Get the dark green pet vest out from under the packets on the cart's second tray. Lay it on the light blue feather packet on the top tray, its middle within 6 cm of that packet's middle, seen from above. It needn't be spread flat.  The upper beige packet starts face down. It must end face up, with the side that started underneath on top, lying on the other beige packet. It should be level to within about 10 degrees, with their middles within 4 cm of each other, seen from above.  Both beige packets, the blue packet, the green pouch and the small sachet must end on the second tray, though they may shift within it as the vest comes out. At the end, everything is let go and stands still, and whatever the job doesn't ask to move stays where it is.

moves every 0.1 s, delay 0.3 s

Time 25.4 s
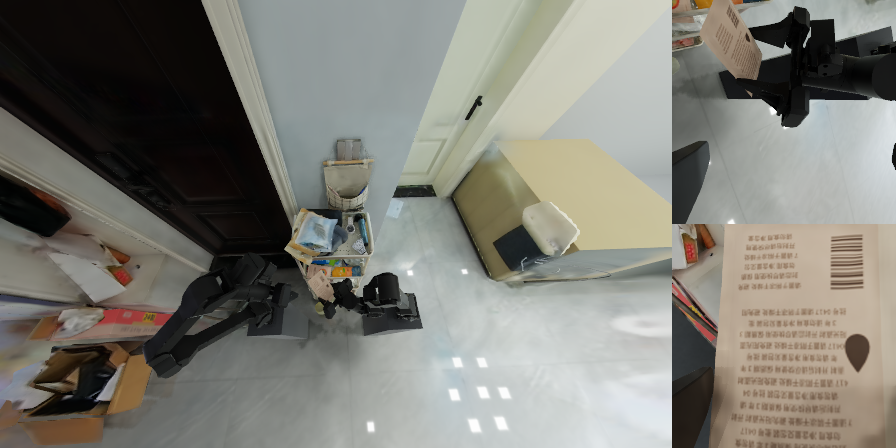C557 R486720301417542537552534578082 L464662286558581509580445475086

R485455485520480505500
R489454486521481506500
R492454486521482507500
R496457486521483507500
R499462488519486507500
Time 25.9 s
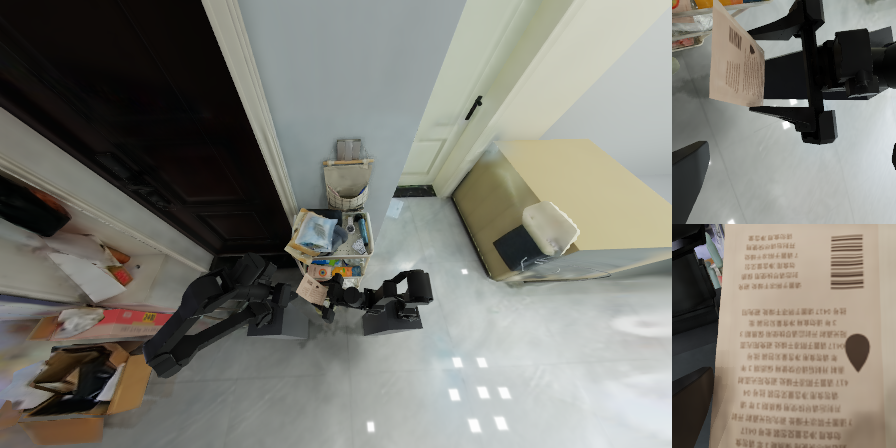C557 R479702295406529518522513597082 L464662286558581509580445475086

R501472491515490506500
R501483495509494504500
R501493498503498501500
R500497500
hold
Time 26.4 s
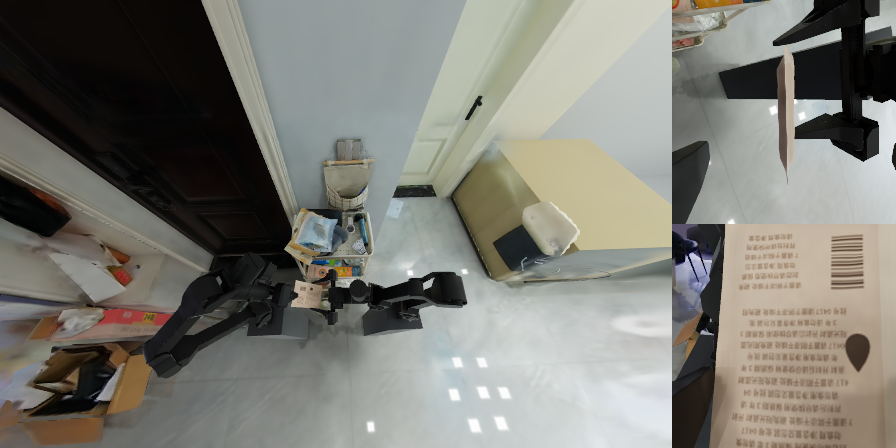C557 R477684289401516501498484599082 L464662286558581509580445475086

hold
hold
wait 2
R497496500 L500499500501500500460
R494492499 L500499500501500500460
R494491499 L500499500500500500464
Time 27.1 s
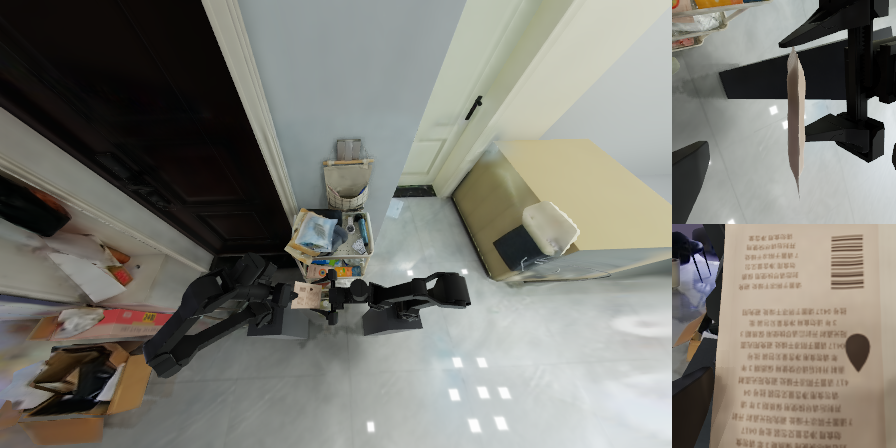C557 R477683288401516499497482598082 L464662286558581509580445475086

R495493499 L500500500500500500485
R495493499 L500500500500501499506
R495493499
R496495499
R496496500
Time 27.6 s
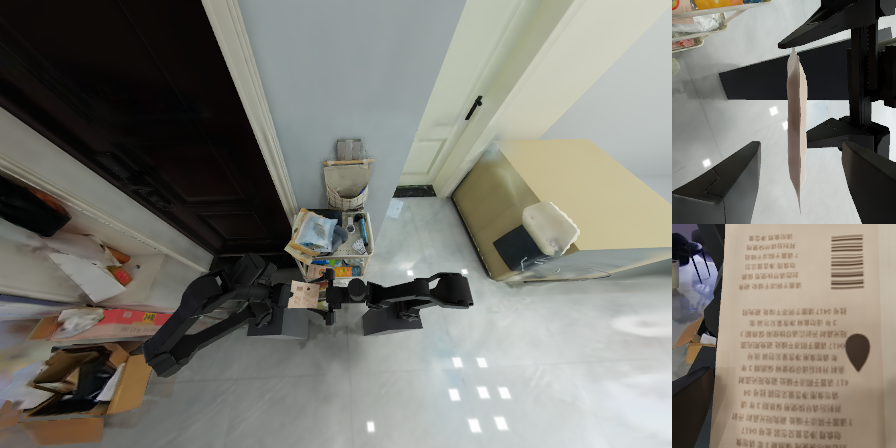C557 R475680288401515500497482598082 L464662286558581509580445475037

R496495500
R496495499
R498496499
R498496499
R497496499
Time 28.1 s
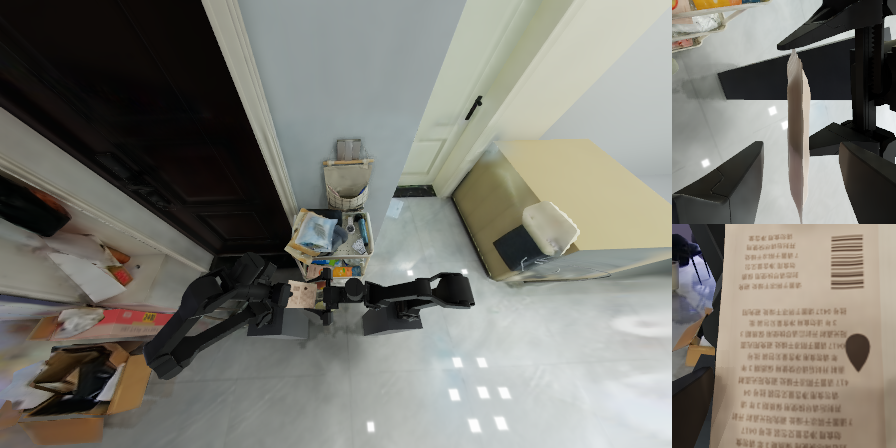C557 R473677288401515500497482598082 L464662286559580509579445475035

R498497500
R498498499
R498498500
R498497500
R498498499
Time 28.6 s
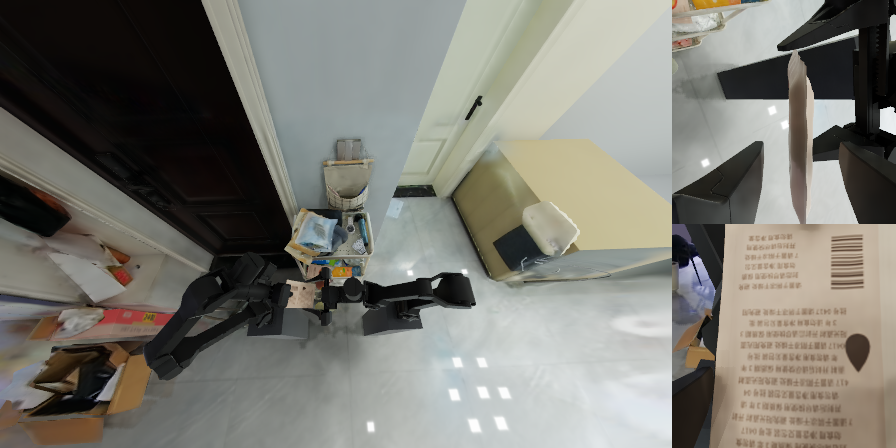C557 R471675288401515500497482598082 L464662286559580509579445475035

R497497499
R497497500
R498498499
R498498499
hold
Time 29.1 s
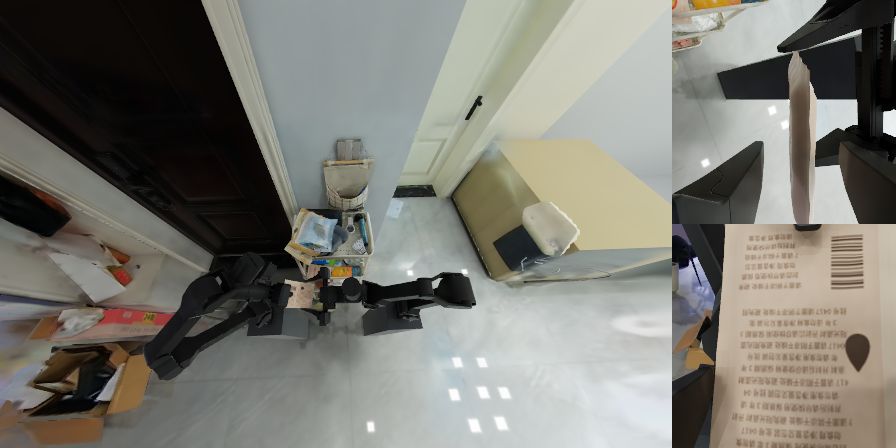C557 R470674287401515500497482598082 L464662286559580509579445475035

hold
hold
hold
hold
hold
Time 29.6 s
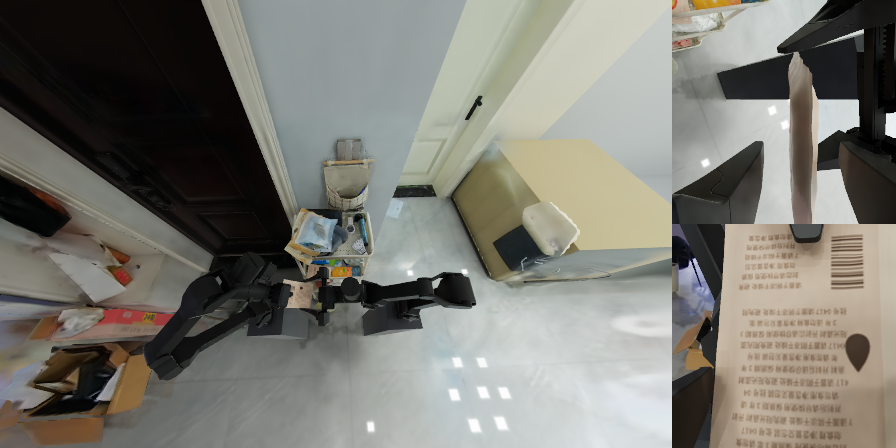C557 R470673287401515500497482598082 L464662286559580509579445475035

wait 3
L500500500500500500495
L500500500500500501495
L500500499500500501492
L500500500500500500492
L500500500500499500495
L500500500500500500492
L500500500500500500492
L500500501500500500494
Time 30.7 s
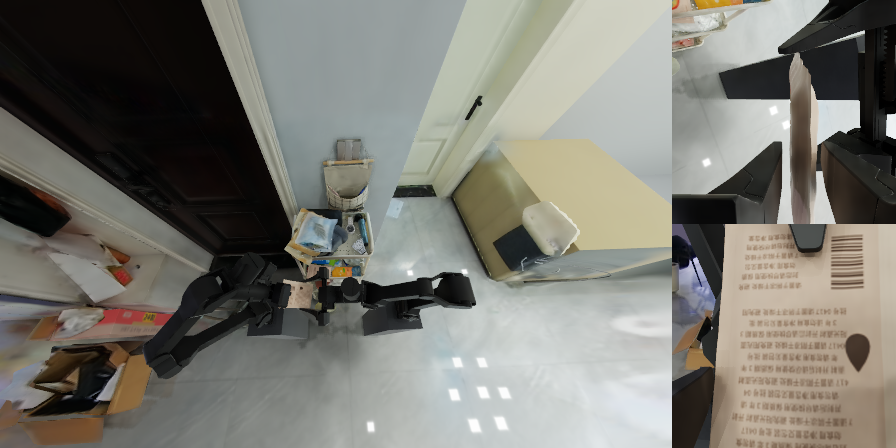C557 R470673287401515500497482598082 L464662286559581509580445475020

L500500500500500500495
L500500500500500500495
L500499500500500500496
hold
hold
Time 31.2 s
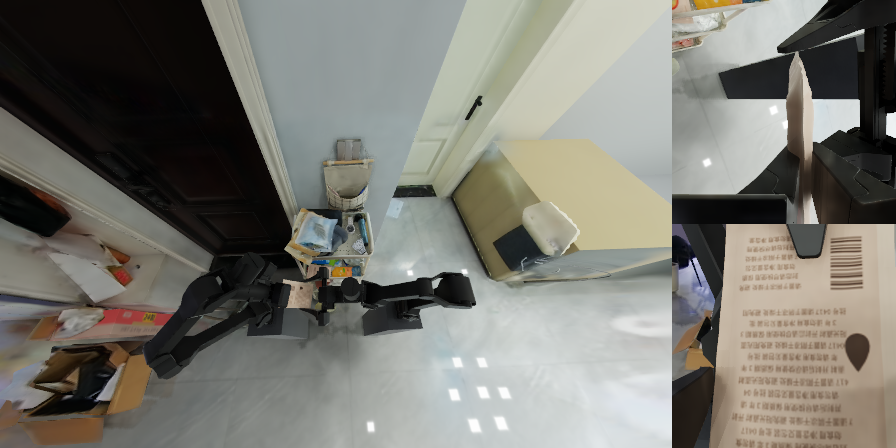C557 R470673287401515500497482598083 L464662286558581509580445475003

L500500500500500500506
hold
hold
hold
hold
R500500501500500500514
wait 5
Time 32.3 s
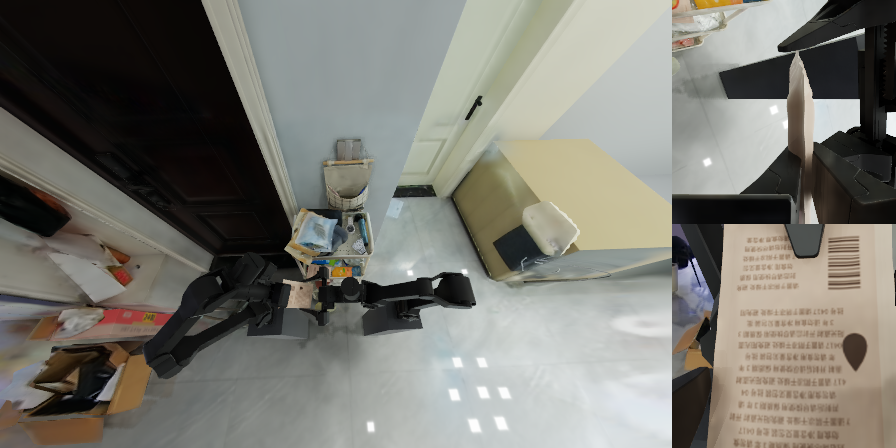C557 R470673287401515500497482598086 L464662286558581509580445475002

R503499500
R505500500
R505499500
R504500500
R505499499
R505499500
R503499500
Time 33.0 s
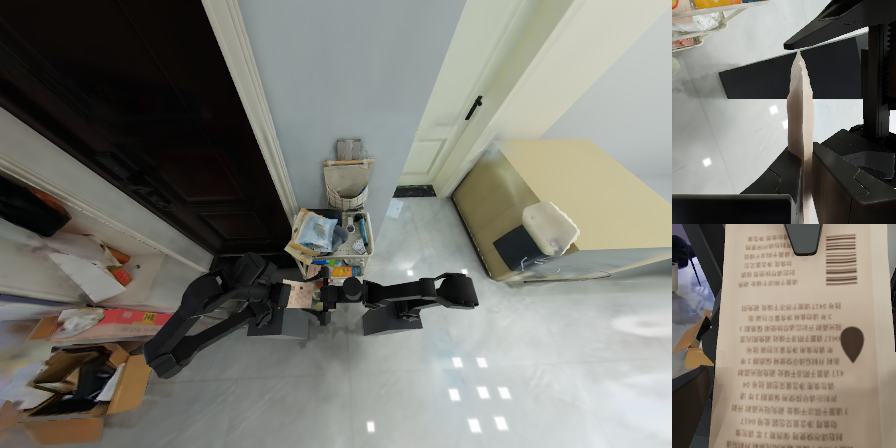C557 R471673287401516500497482598086 L464662286558581509580445475002

R503499500
R503500500
R504499499
R504500500
R504499500
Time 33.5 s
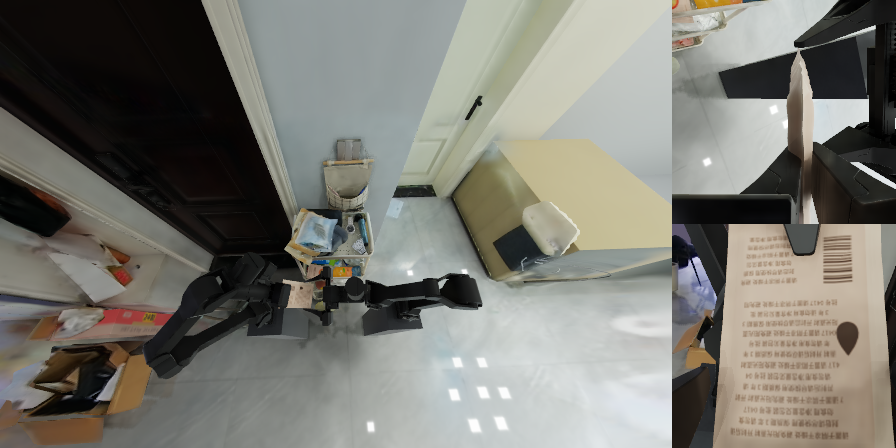C557 R473673287401516500497482598086 L464662286558581509580445475002

R504499500
R504499500
R503500499
hold
hold
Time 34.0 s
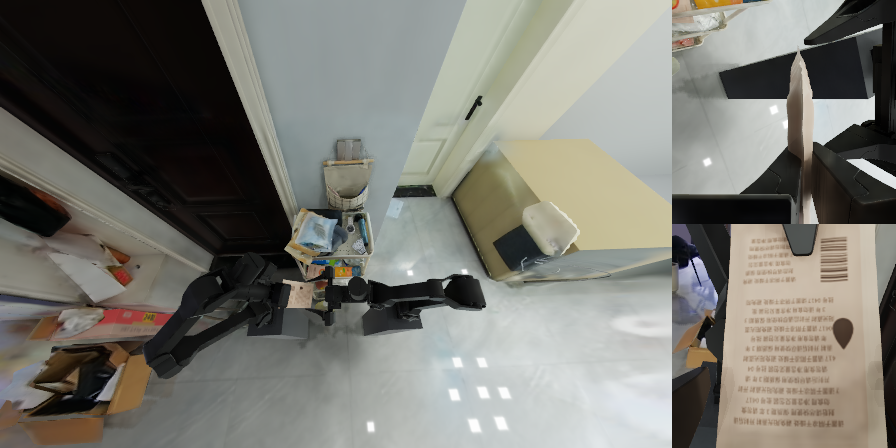C557 R475672287401515500497482598086 L464662286558581509580445475002

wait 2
R510508507502500500500
R530528517504500497500
R536534518504500496500
R520520508502500498500
R505504501
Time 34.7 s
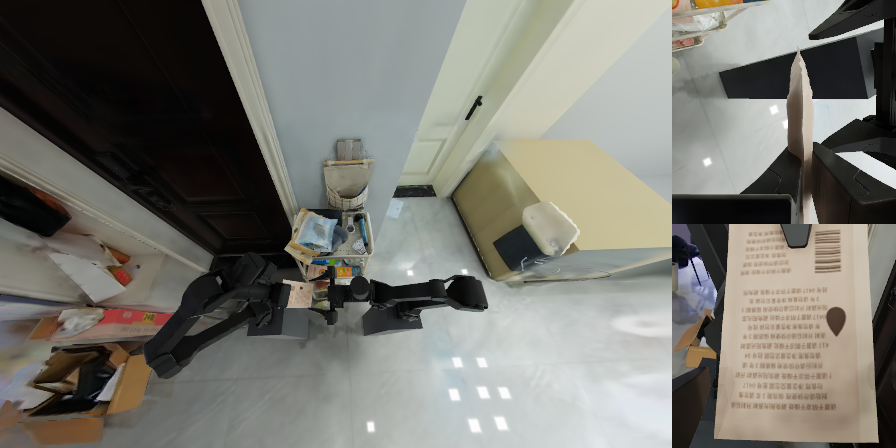C557 R479675289401516500497481598086 L464662286558581509580445475002

hold
hold
hold
R499504501498501498500
R496518501494502492500
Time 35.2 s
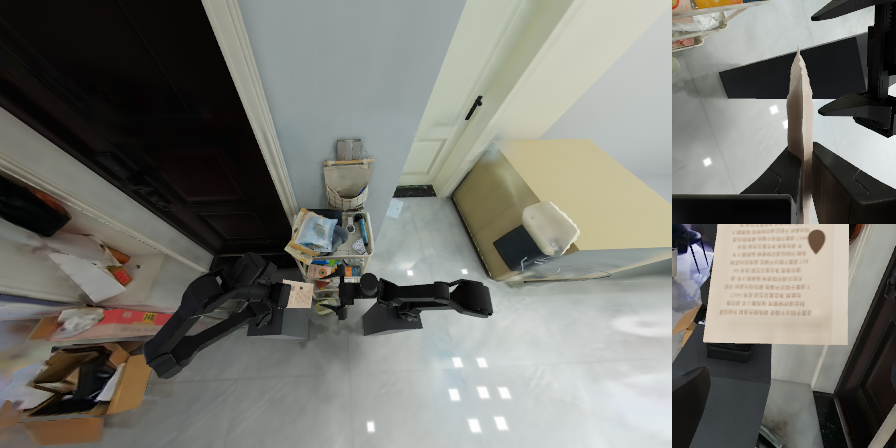C557 R486681292402518500496478598086 L464662286558581509580445475002

R494537502489505485500
R494554501485509480500
R498568501484512475500
R505575500485514472500
R513578499487515471500
R520575499490516472500
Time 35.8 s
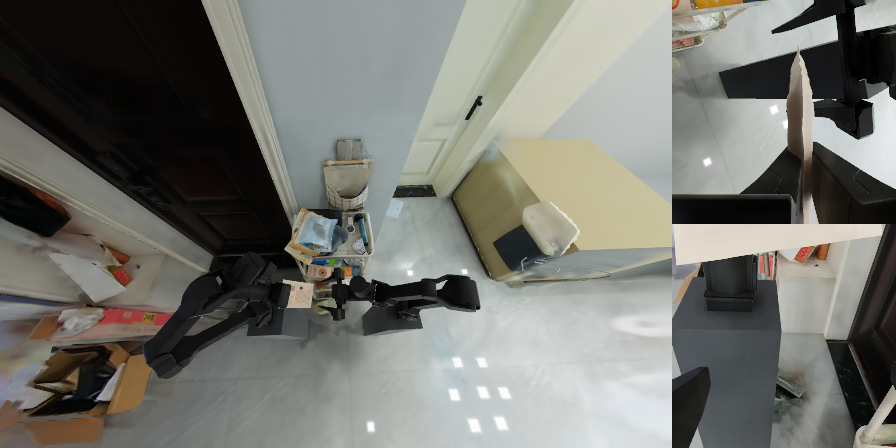C557 R484698293408540504502494600086 L464662286558581509580445475002

R525567500493516474500
R526556500497514478500
R522542500499510484500
R515525501500507490500
R506509501500503496500
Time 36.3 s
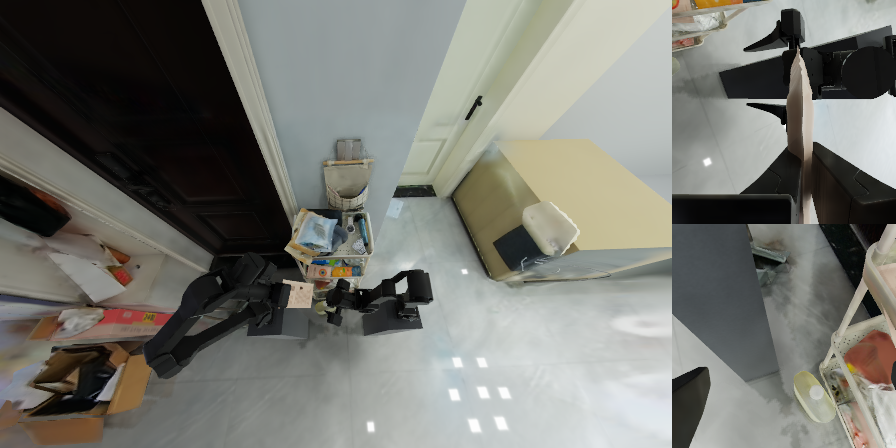C557 R493733293440578515529504596086 L464662286558581509580445475002

R502502500
hold
hold
hold
R495501506500503501500
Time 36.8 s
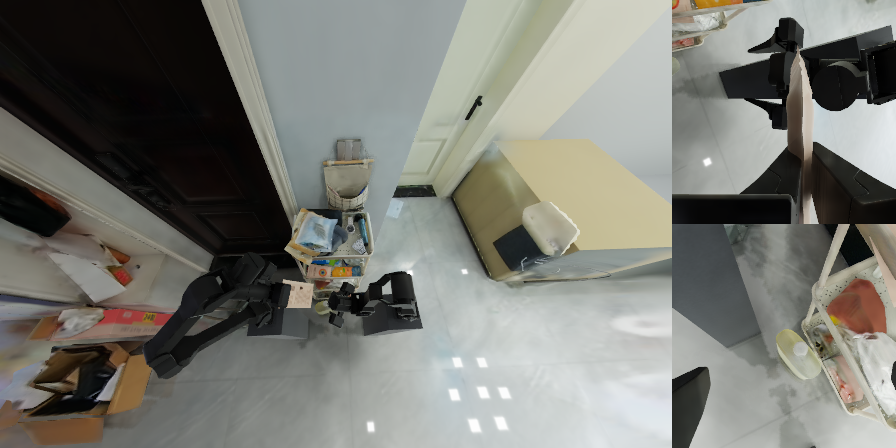C557 R498742293451585519537500593086 L464662286558581509580445475002

R484505521500512504500
R471508543500524509500
R465513563499534513500
R469518578499539516500
R479523583500540517500
R490524579501536517500
R499522564501529514500
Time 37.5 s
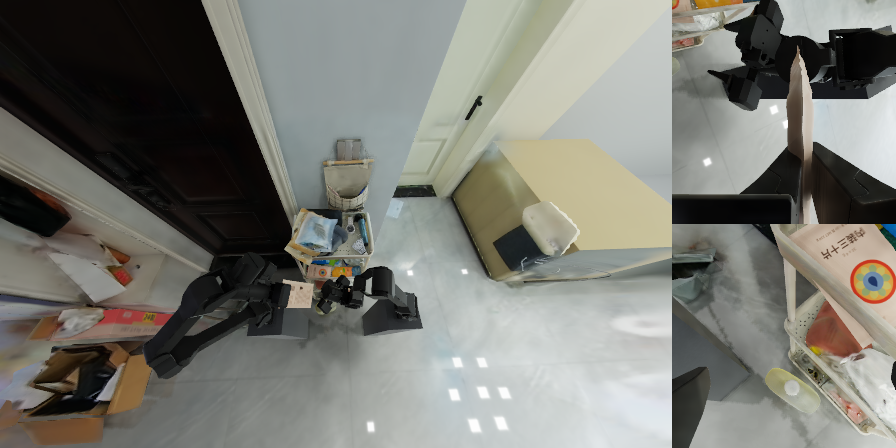C557 R487746312450579537567508574086 L464662286558581509580445475002

R502514540501518509500
R502506517500508504500
R500502503
hold
hold
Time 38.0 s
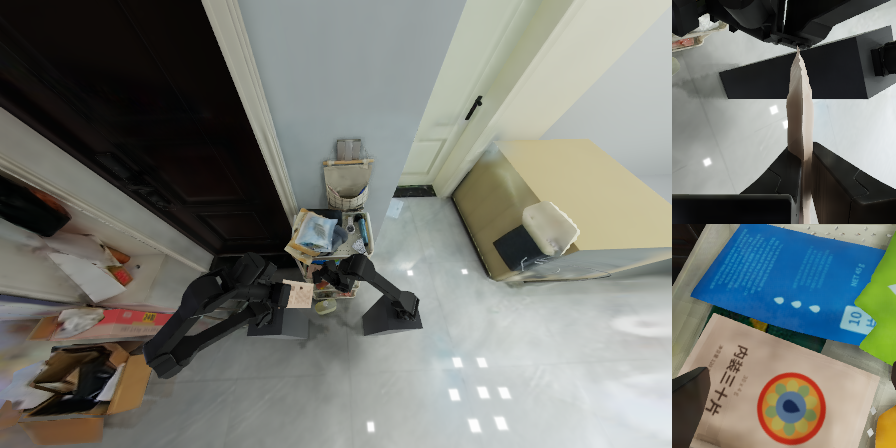C557 R484756342459568560591525534086 L464662286558581509580445475002

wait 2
R499502504499502499495 L500500500514518502500
R498506508497504497495 L500500500528535504500
R497508509496505496492 L500500500535544506500
R498508510496505496492 L500501500534544506500
R498508510496505497492 L500500500535544506500
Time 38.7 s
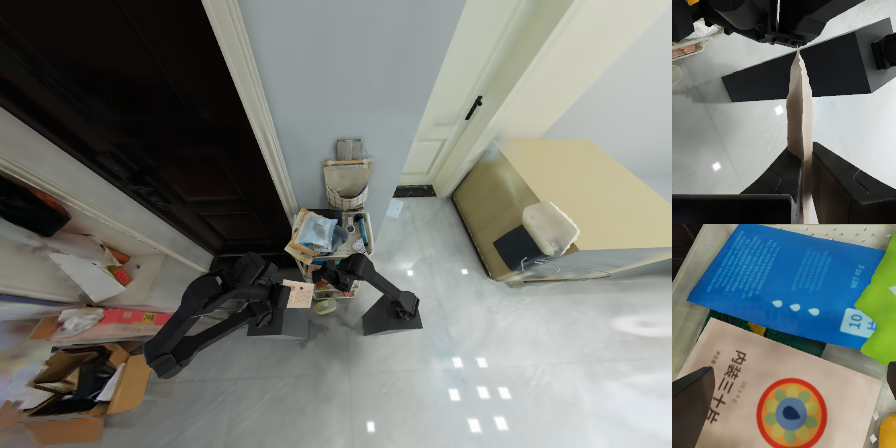C557 R484757343460569560591525532081 L463662286558581509576450458002

R497507509496504497492 L500500500533542506500
R499505505497503498492 L500501500520526504500
R499504505497503498492 L500500500519524503500
R498505506497503498492 L500500499521527504500
R499505506497503498492 L500500500523529504500
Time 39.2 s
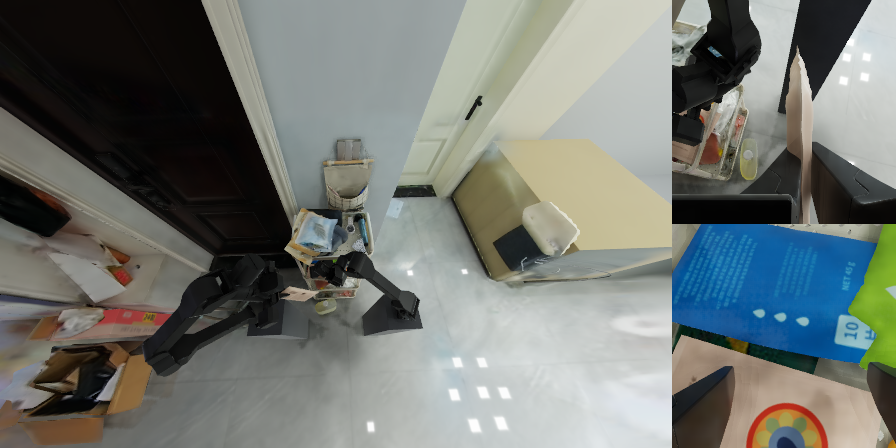C557 R482761347469575559595521523062 L462663285558580512523498403002

R499505504499502499495 L500500501522528503500
R499506502 L499501500522528504500
R499506502 L500500500521527504500
R500504502500500500495 L500500499513517503500
L500500500519524504500
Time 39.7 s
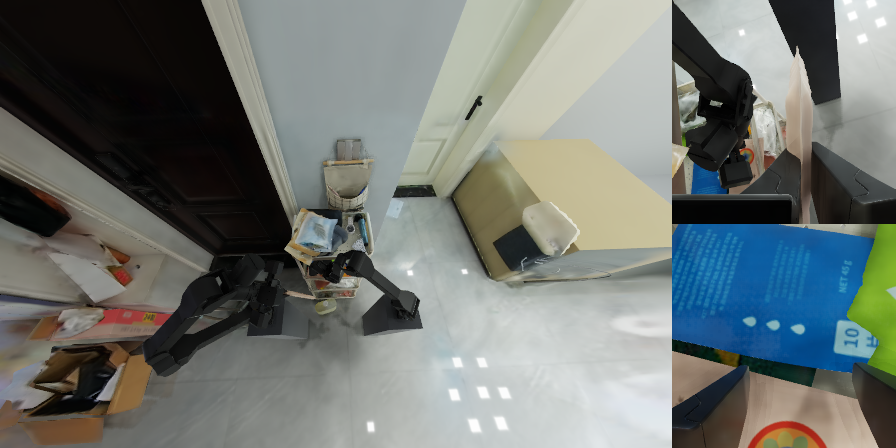C557 R482764350474578557596519518050 L462663285559579513477532408002

L499501500528536505500
R500502500 L499500501530537505500
R499503500 L500501500523529504500
R500504500 L500501499517523503500
R501505499 L500501500515520503500
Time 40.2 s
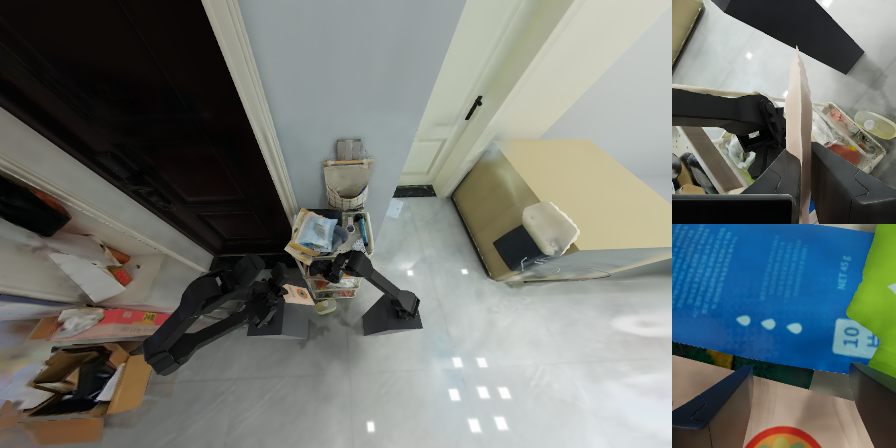C557 R482765350474578557597519518045 L461663286560579513436557449002

R499504500 L500500500516520503500
R500505500 L500500500516520503500
R500505500 L500500500517521503500
R500505499 L500500500517522503500
R501504499 L500500500511514502500
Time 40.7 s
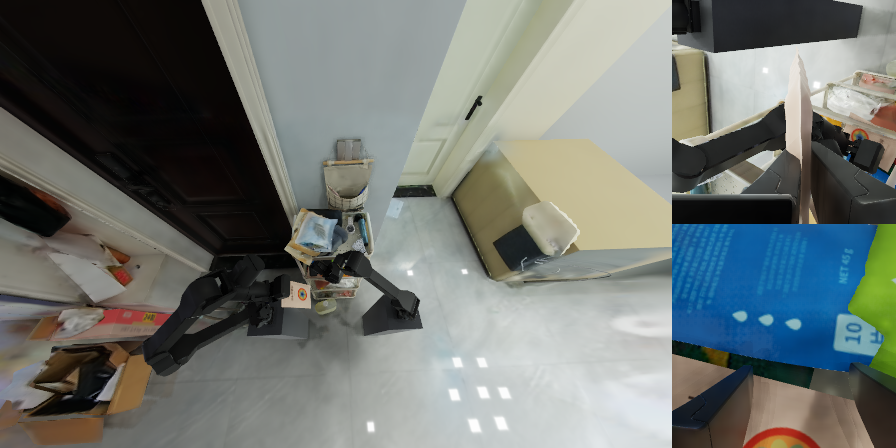C557 R482767350474578557597519518045 L461664287561578512422562491002

R501504500 L500500501504505501500
R501505499
R501506499
R501507499
R501506499
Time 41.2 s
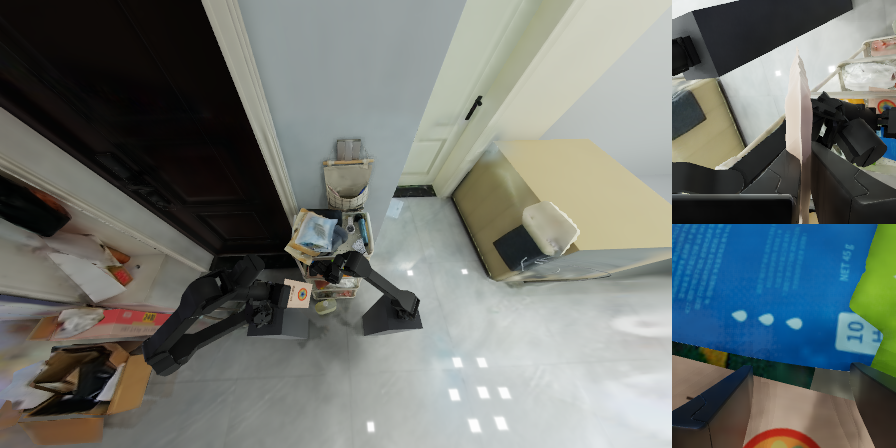C557 R482768351474577558597519517045 L461663287562578512422558526002

R501505498
R501503498
R502503498
R502504497
R502504498
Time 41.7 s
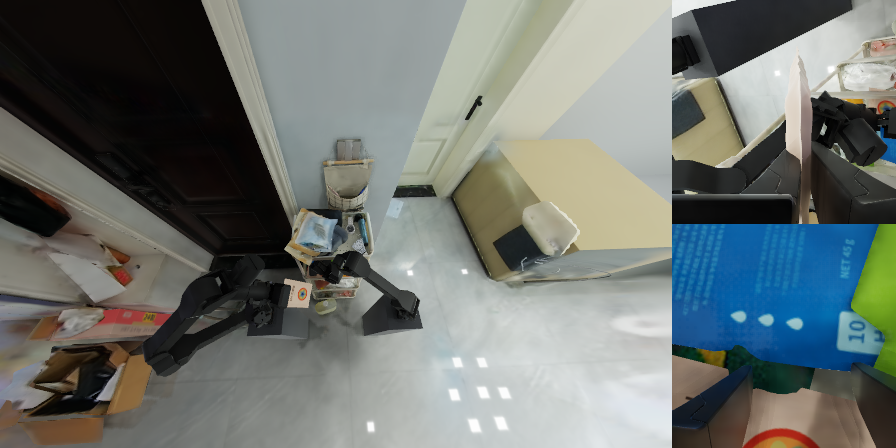C557 R481768351474577559597520517046 L461663287562578512422558525002

R502504498
R501504498
R502504497
R502504497
R502504497
R501504498
R502505498
R501503498
R501503498
R502504498
R502504497
R502504497499499499460
R502504497499499499460
R503505498499500499468
R504505497499500498490
R503505497
R503505497
R503505496
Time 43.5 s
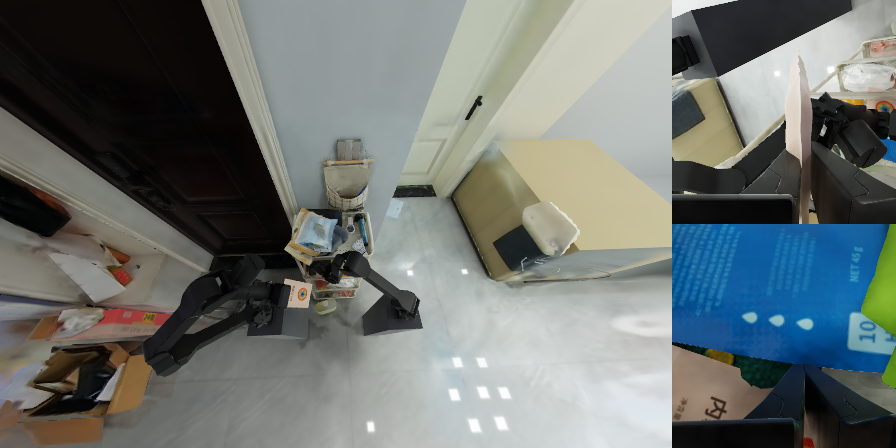C557 R480768352473576559596521518000 L461663287561578512422557525002

R503505496
R504505497
R503504497
R503505496
R504505497
R503505497
R504505497
R504505497
R504505497
R503505497
R503505496
R503505497
R503505497
R504505497
R504505497
R503504497
R502499498
R501494499
R501494499
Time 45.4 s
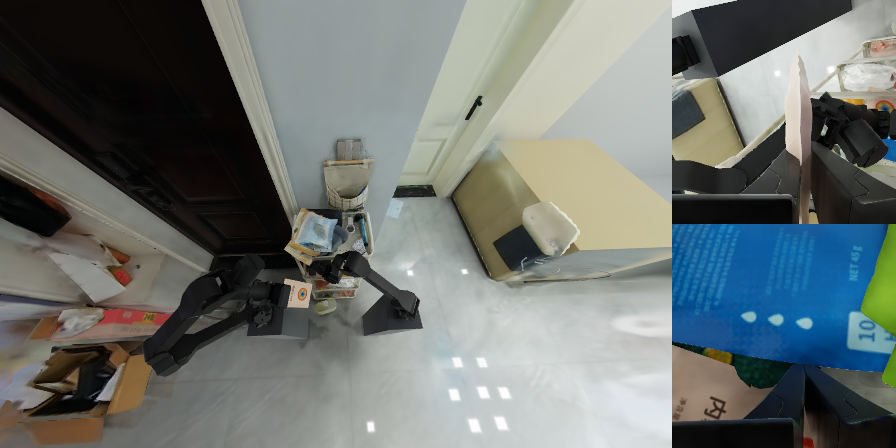C557 R480768352473576559596520518000 L461663287561578512422558525002

R497493500
R494490501
R495493501
R498497501
hold
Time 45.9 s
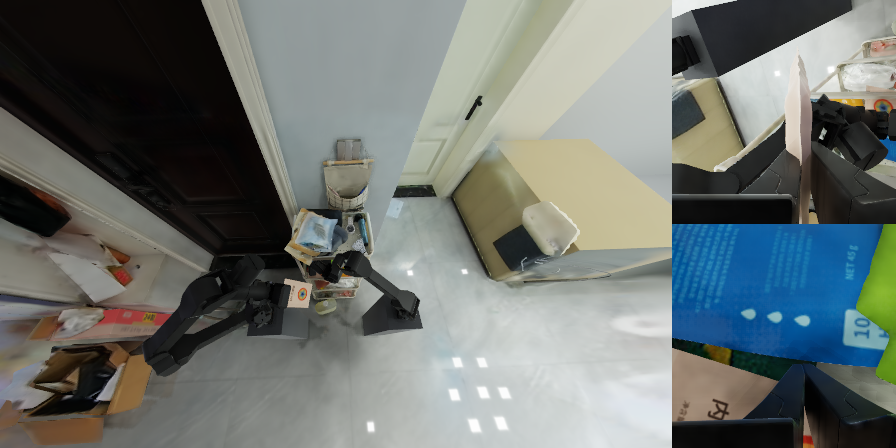C557 R481766351475578557597518518000 L461663287561578512422558525002

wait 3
R500501498505496502540
R499500498510492505540
R498499498513490506540
R498499499513490506534
R498502500507494503517
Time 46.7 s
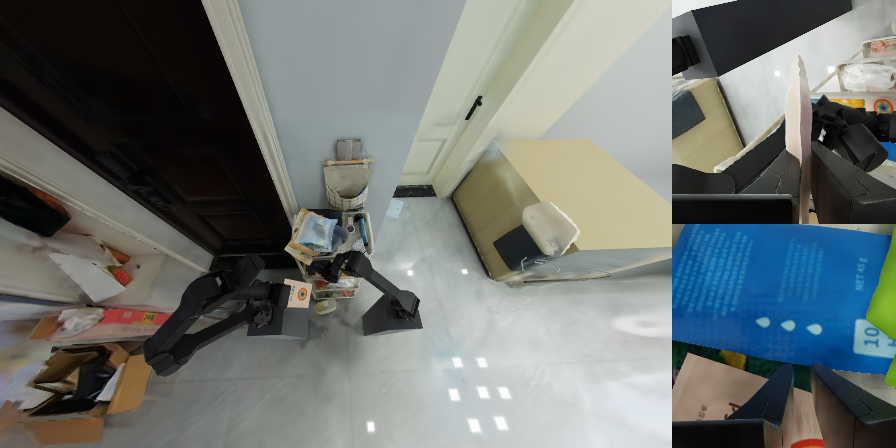C557 R479765351471575559596520522020 L461663287561578512422558525002

R500505501502498501507
R499507502
R499507501
R499504501
R500502500
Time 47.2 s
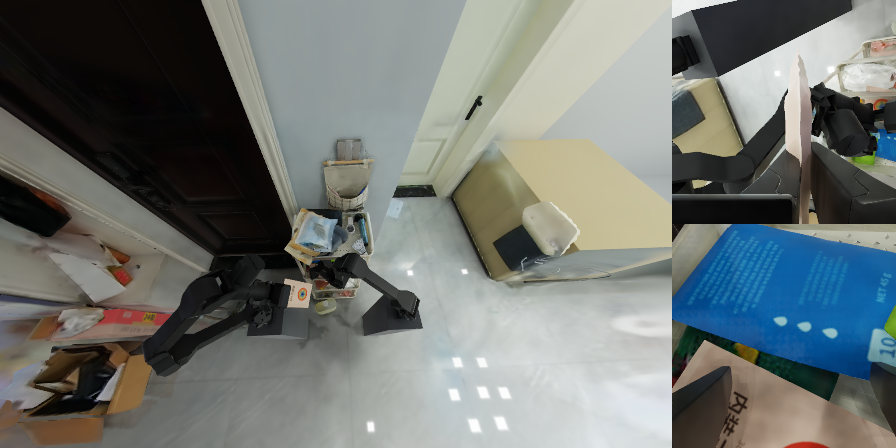C557 R479765351460565564591522535066 L461663287561578512422558525002

R501501504
R501501507
R501501510
R501501509
R501501505
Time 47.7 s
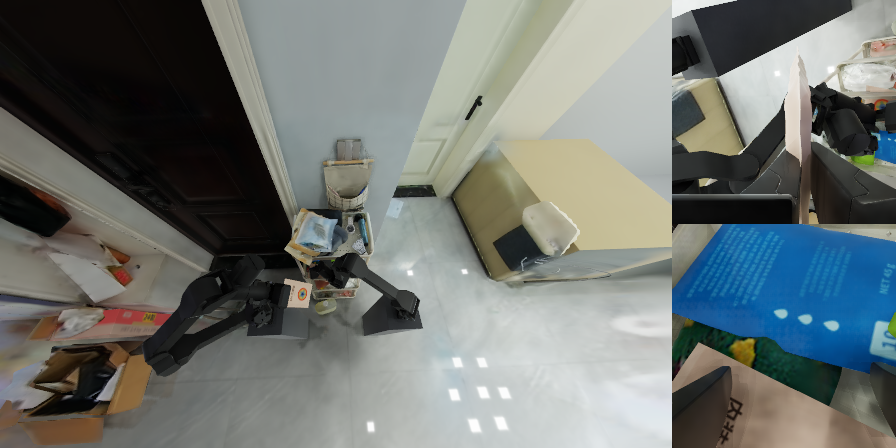C557 R478766352459564565591523535066 L461663287561578512422558525002

R500495501
R499488497
R501492495498501499500
R501497495496503498500
R501499496496504498500
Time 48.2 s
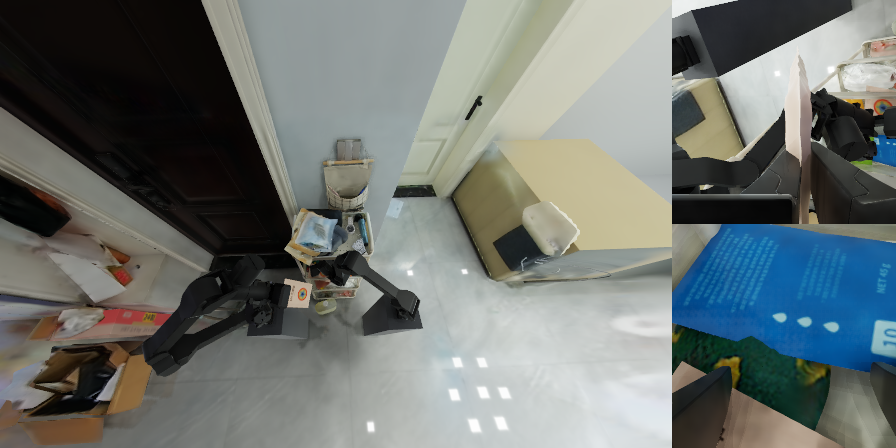C557 R479766354459565564591522535066 L461663287562578512422558525002

R501499496496504498500
R501498497496504498500
R501498497496503498500
R501498498497503499500
R500498497496503499500
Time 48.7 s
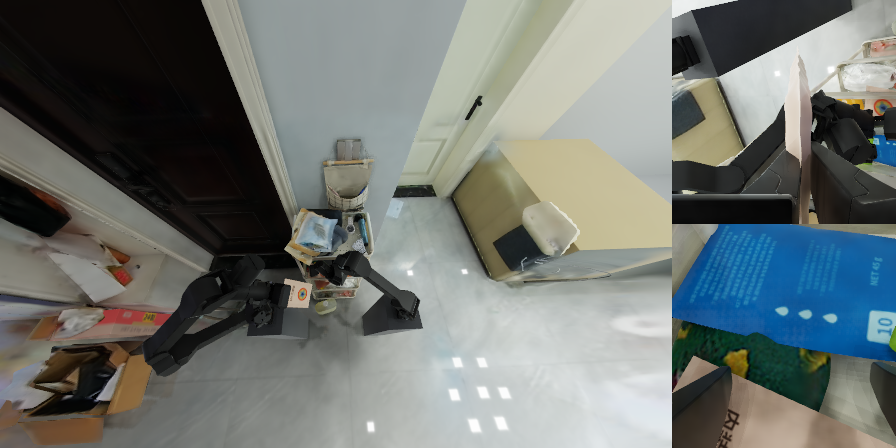C557 R480764352465570562593521529066 L461663287562578512422558525002

R500498497496504499500
R500498497495504498500
R500498497496504498500
R501498498496503498500
hold
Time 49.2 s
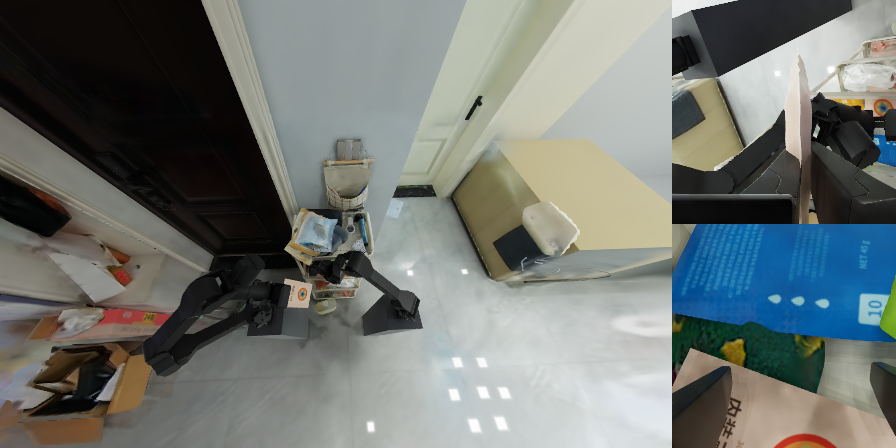C557 R481763350471575559595520522066 L461663287562578512422558525002

hold
hold
hold
hold
hold
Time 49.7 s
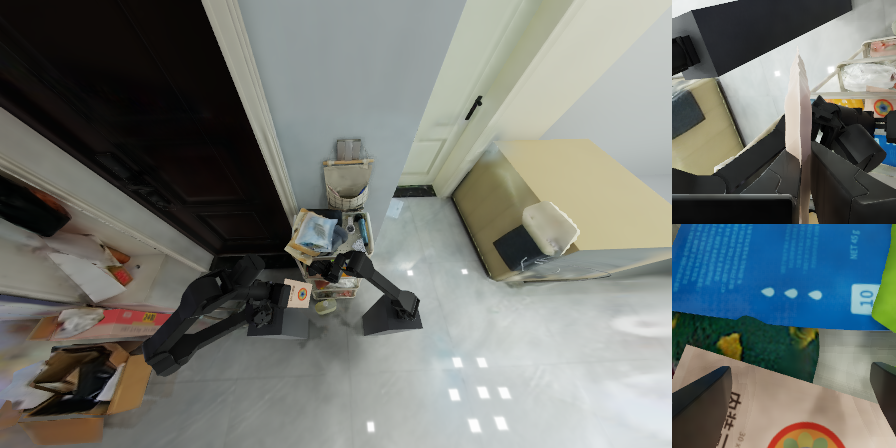C557 R481763350475578557597518518066 L461663287562578512422558525002

R500501504502499501480
R500502507504499501480
R501502509505499501493
R501502505503499500508
R500503504
R501506503
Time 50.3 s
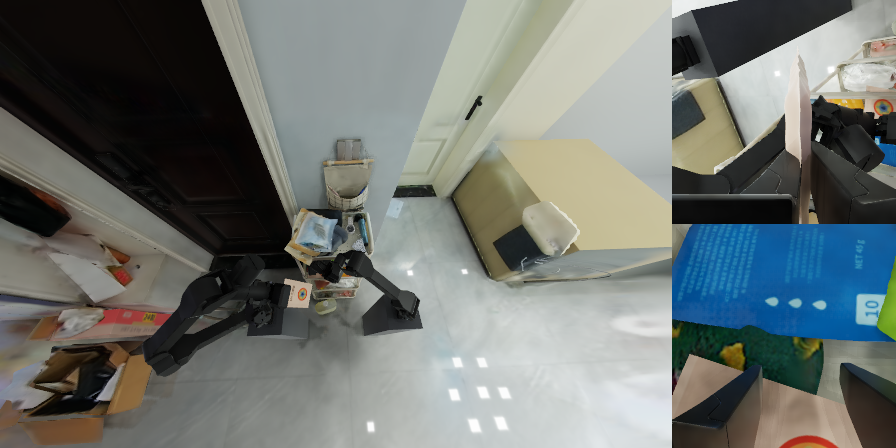C557 R480763351473576559596519519042 L461663287562578512422558525002

R500504504
R500504502
R500505500
R500505499
R500505499
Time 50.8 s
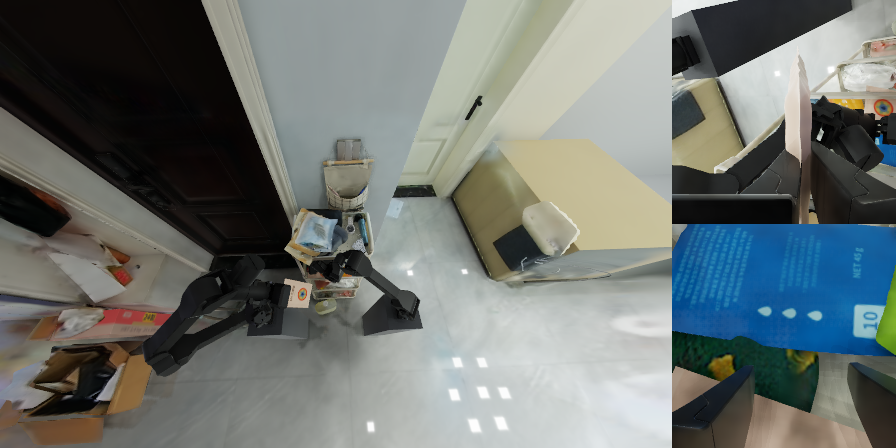C557 R481765353472575560596519520044 L461663287562578512422558525002

R499504501
R500504500
R501505500
R500504500
R500503500
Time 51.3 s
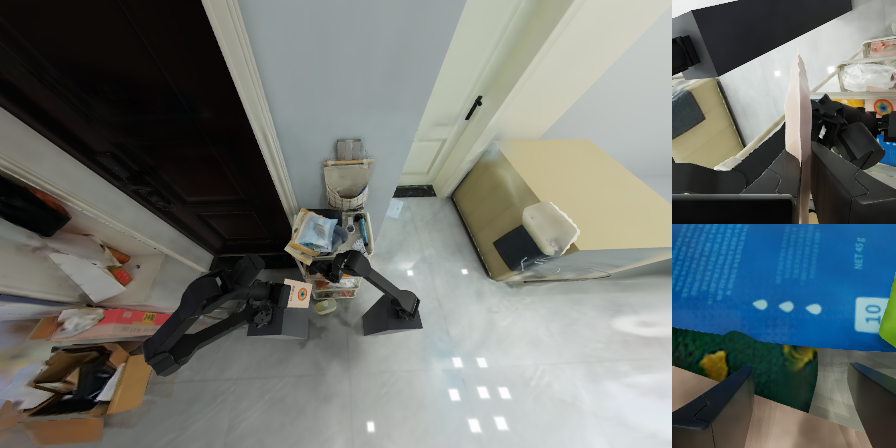C557 R481767354472575560596519520044 L461663287562578512422558525002

R501504499
R500504500
R500505499
R501505500
R500503500
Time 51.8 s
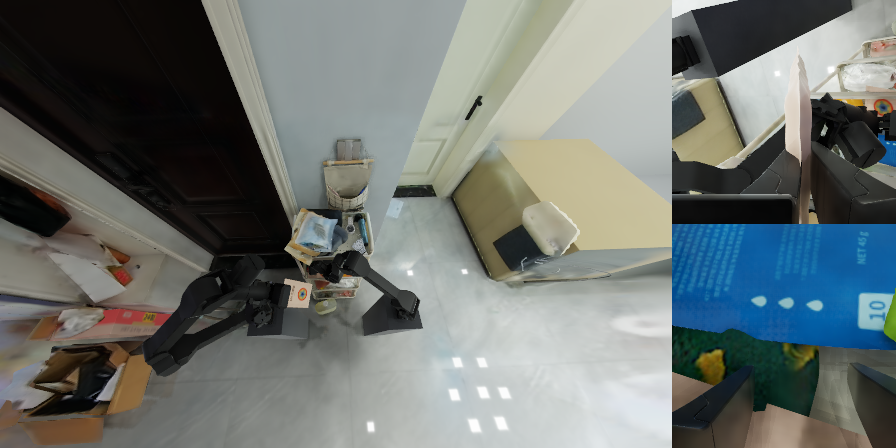C557 R481769354472575560596519520044 L461663287562578512422558525002

hold
hold
hold
hold
R501501500500500500460
